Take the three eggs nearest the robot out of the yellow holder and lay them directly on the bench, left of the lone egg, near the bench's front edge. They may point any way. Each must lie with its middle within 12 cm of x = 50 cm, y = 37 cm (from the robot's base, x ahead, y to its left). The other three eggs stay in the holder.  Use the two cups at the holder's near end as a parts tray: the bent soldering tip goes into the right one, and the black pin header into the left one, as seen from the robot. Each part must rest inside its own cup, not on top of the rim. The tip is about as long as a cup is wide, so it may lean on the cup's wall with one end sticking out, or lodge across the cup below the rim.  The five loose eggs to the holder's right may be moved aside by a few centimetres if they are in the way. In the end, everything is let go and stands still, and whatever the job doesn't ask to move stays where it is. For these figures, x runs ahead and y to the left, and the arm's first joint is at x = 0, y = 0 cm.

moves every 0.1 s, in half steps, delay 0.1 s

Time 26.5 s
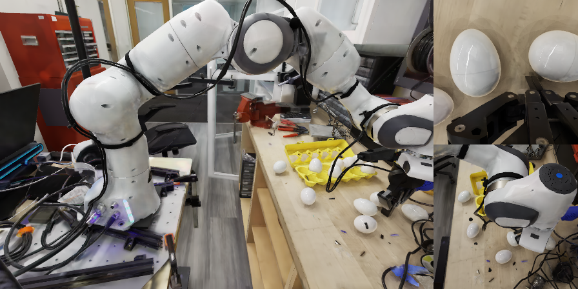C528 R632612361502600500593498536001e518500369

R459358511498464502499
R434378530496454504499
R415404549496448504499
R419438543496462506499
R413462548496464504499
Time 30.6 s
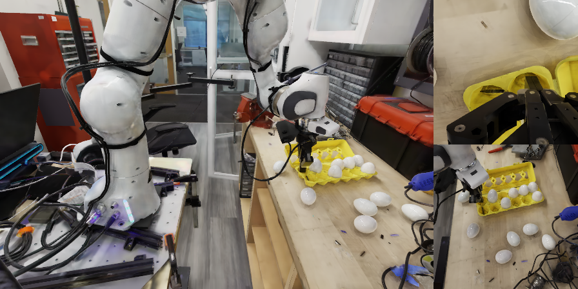C528 R583611407510599500512499599001e494469380

R502494496
R500494498
R498496500
R496496500
R496498500
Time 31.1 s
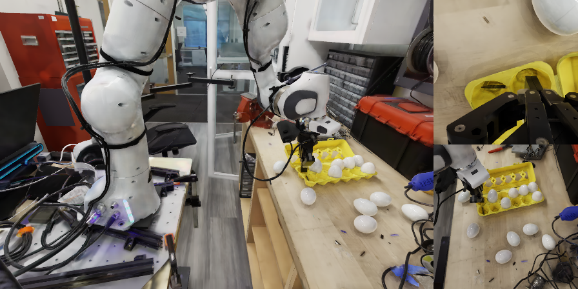C528 R584610407511599499512500599001e494469381

R496498498
R496498498
R494498498
R494500500
R494500500
R494500500
R494500500
R494500500
R494500500
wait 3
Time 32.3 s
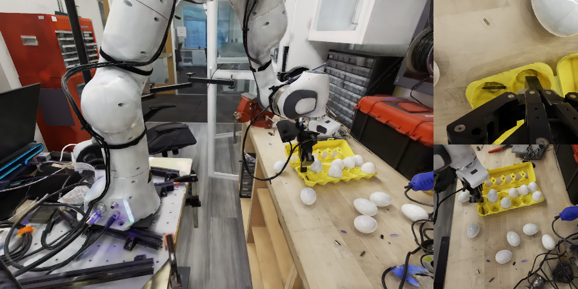C528 R583610407510599499513500599001e494469381

hold
hold
R502500500500500500514
R502500500500500500509
R502500500500500500507
hold
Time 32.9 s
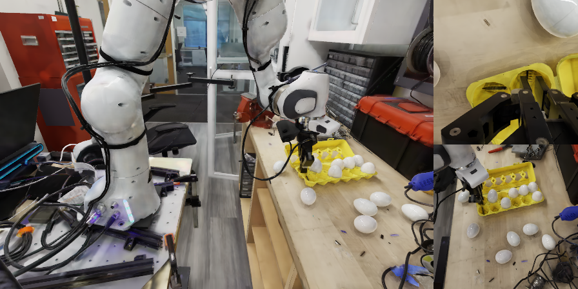C528 R583610407510599499513500599010e493469380

hold
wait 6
R498486500
R494472498
R494460498500492496514
R494452498501482490514
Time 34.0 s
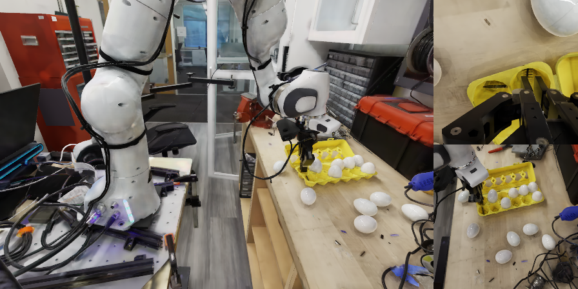C528 R584607407511599499512500599014e492467380

R494448498501470486531
R494446500501462482522
R510456503503454478533
R524466504506450474525
R536486504506450474524
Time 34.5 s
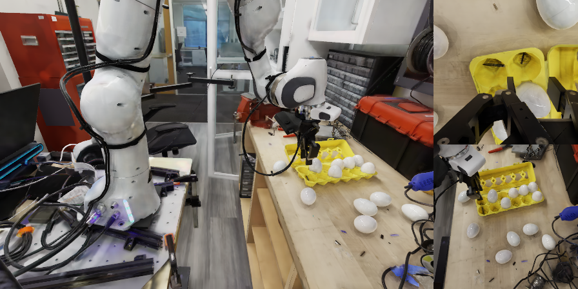C528 R585598408520598502492500600051e487464378

R542502503504452474515
R540522505503466482506
R538538506503478488500
R535546510503488492500
R533540510503492492500
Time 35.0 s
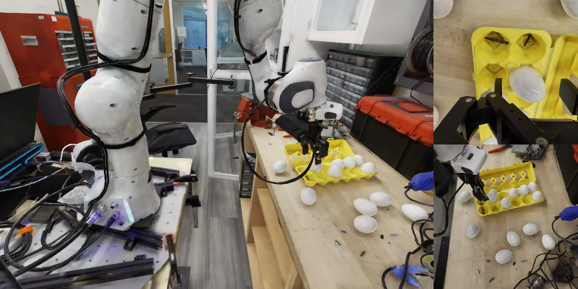C528 R589599408527596507474500596066e489464376

R535536510502494494500
R534532508502494494500
R532528508502494494500
R532528506502494494500
R530530506502496494500
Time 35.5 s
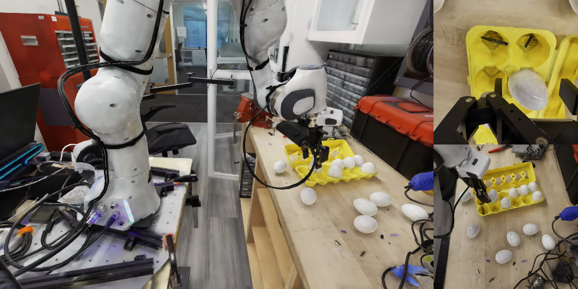C528 R591603409527596507473500596066e492467376

R530530506503496492500
R528526506503496492500
R526520504502496494500
R524516502502496494500
R524512502502496494500
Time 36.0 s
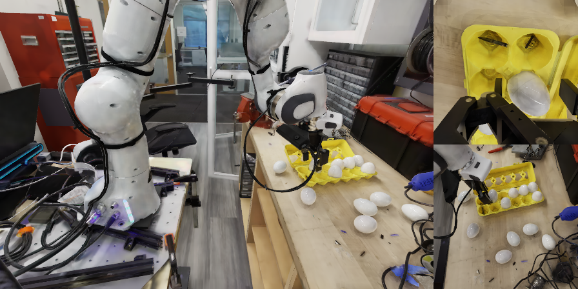C528 R592606409527596508473500596066e495469377

R522510501502496494500
R520510501502496494500
R518510501502498494500
R512510499
R508506501
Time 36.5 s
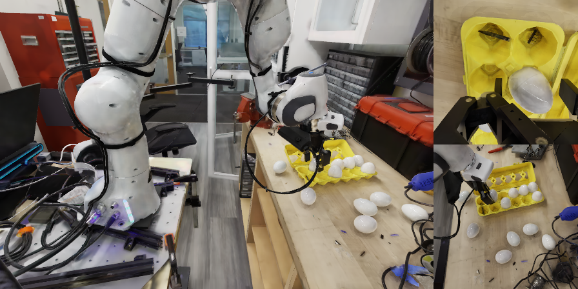C528 R594607410529595509471500596066e496470377

hold
hold
R498496500
R496496500
R496496500
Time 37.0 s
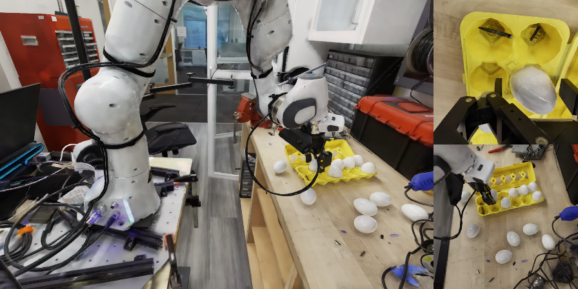C528 R595608410530595509471500596066e497471377

R496496500
R496496500
R496496500
R496496500
R496496500
R496496500
R496498500
R494498500
R494500500
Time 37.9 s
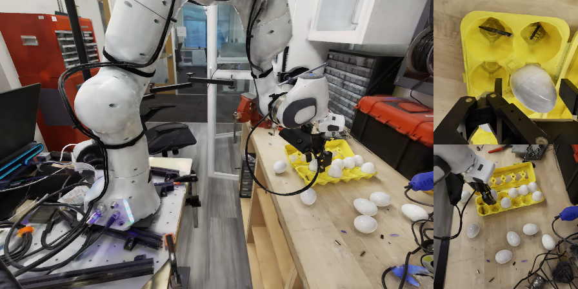C528 R595607410530595509471500596066e497471377

R494500500
R494500500
R496500498
hold
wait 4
R500500500500500502460
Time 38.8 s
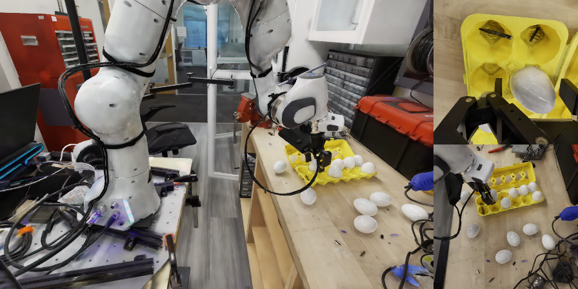C528 R595607409530595509471500596066e496470377

R500500500500500502460
R500500500500498502460
R500500502500498502460
R500502502500500502460
R500500502500500502460
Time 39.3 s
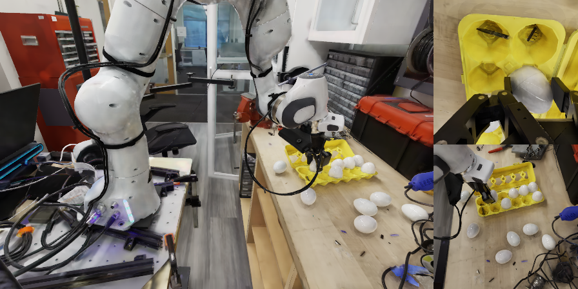C528 R595607409530595509471500596048e496470377

R500500502500500500460
hold
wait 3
R498490498
R494478498
R486454495
